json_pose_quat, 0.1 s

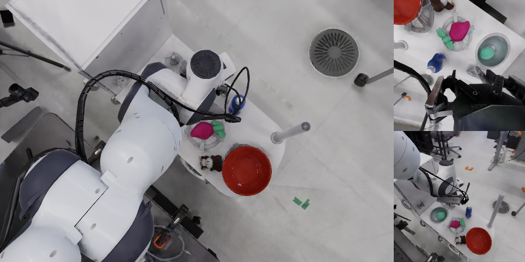R 664 90 128, 0 1 -100, -50 87 1, 88. Camera 505 -41 1289, 5 5 -100, 69 -72 0
{"arm": {"position": [0.664, 0.090, 0.128], "rotation": [0.000, 0.257, -0.966, -0.007], "gripper": 0.088}}

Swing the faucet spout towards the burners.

{"arm": {"position": [0.669, 0.089, 0.124], "rotation": [-0.001, 0.259, -0.966, -0.002]}}
